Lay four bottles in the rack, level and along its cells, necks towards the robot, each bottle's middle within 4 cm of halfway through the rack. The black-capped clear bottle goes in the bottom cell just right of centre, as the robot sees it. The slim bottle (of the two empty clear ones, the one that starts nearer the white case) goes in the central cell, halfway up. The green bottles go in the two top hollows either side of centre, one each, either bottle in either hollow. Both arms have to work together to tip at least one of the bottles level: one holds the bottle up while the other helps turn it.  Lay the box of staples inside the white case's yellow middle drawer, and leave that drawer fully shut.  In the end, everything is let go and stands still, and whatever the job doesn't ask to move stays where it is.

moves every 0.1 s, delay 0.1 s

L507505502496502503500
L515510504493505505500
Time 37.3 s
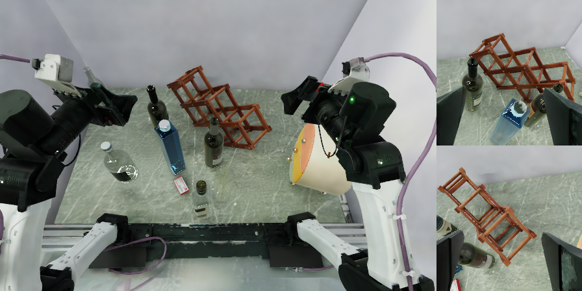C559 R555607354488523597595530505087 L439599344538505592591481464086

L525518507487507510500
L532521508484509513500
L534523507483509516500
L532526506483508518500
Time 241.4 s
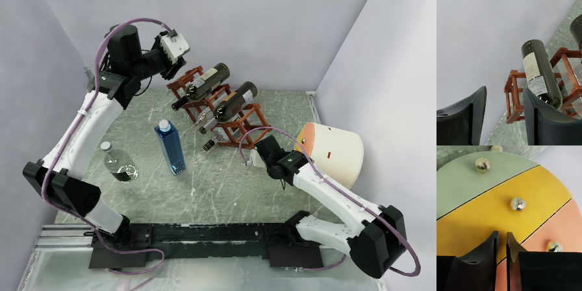C559 R571677345540566563496432573006 L472609395567518572552558437040

R504506498498498502500
R504506498497499501500
R503506498497499500500
R502507498496499499500
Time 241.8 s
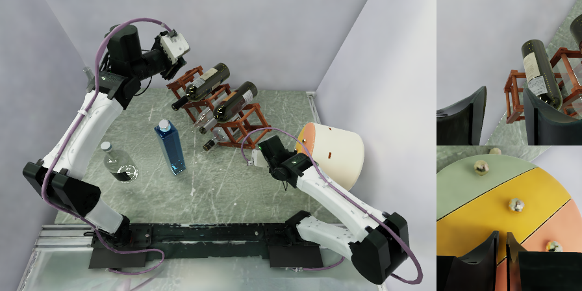C559 R572677345537567565497431572006 L472609395567518572552558437040

R501507498496499499500
R501506498496500500500
R501506497497500500500
R501506497497500500500
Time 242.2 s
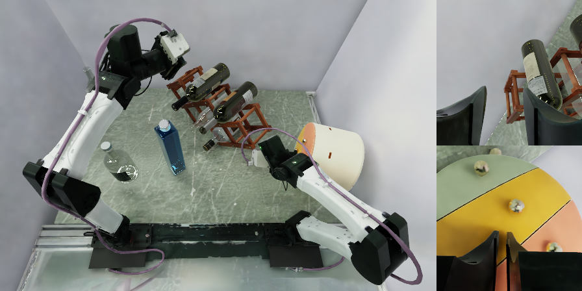C559 R572677345537567565496432573006 L472609395567518572552558437040

R501505498
R501504498
R501503498
R500502498
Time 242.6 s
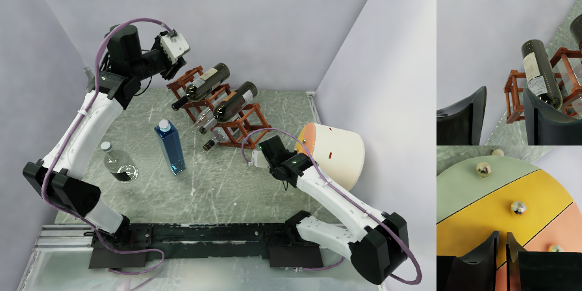C559 R572678345537568564497433574005 L472609395567518572552558437040

R500502498
R500501498
R501501499
hold
hold
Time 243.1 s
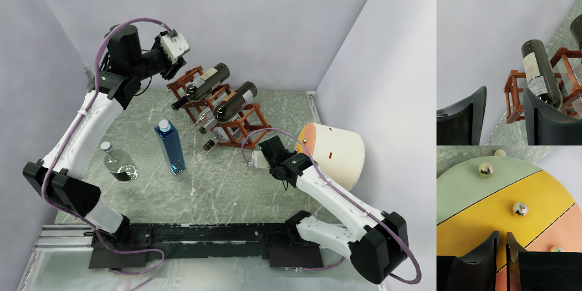C559 R573678345537568563496433575005 L472609395567518572552558437040

R490498501
R481496502
R472485500500500500511
R465470501504501502511
R462451500508502505540
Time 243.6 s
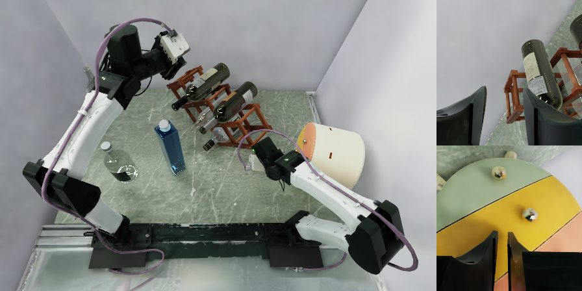C559 R569680343540571558493439579011 L472609395567518572552558437040

R463444496508503505539
R468441490506503503540
R472439487504503502522
R483456489503503502513
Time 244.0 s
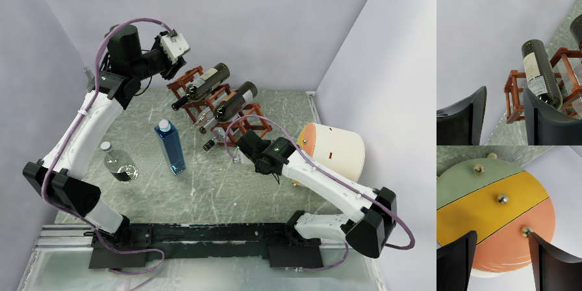C559 R558665343537569562494435576061 L472609395567518572552558438040

R493473492503503501505
R500489494502503501500
R498493498503501501500
R494493501504500503500
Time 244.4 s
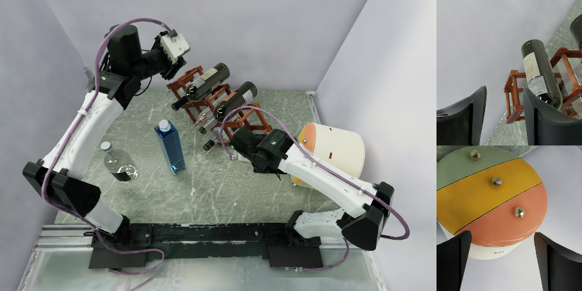C559 R556657340540569560495436577069 L472609395567518572552558438040

R492493503505499504500
R492493504504499504500
R493494504504499503500
R495495504503500503500
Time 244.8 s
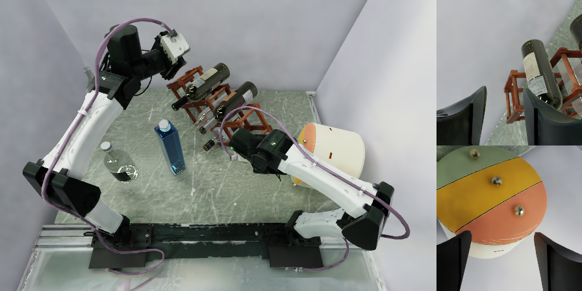C559 R556657339540568561495435576069 L472609395567518572552558438040

R497498502
R498500502
R498500501
hold
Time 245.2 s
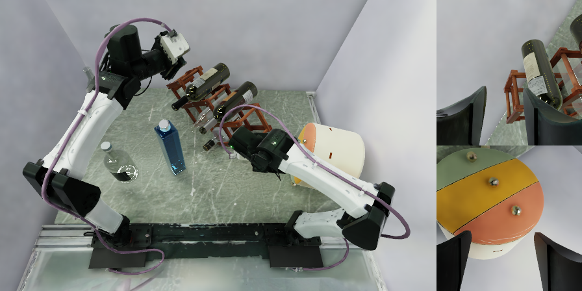C559 R555656340539568562496434575069 L472609395567518572552558438040

hold
hold
hold
hold
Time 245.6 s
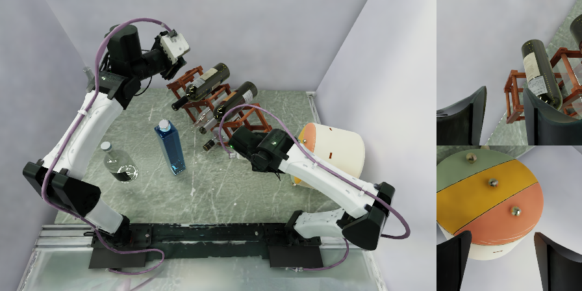C559 R555656340538568563497433574069 L472609395567518572552558438040

hold
hold
hold
hold
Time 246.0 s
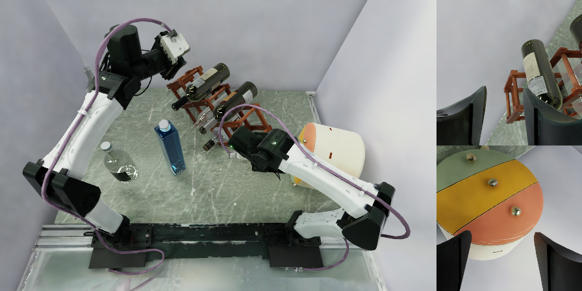C559 R555656340538568563497433574069 L472609395567518572552558438040

hold
hold
hold
hold
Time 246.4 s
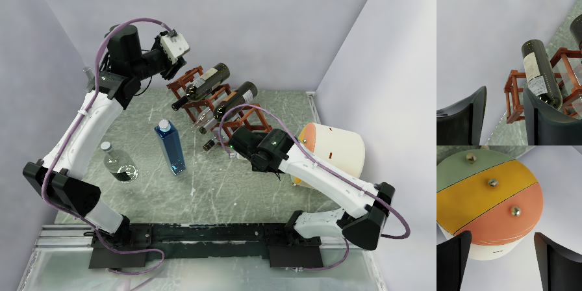C559 R554656340538568563497433574069 L472609395567518572552558438040

done
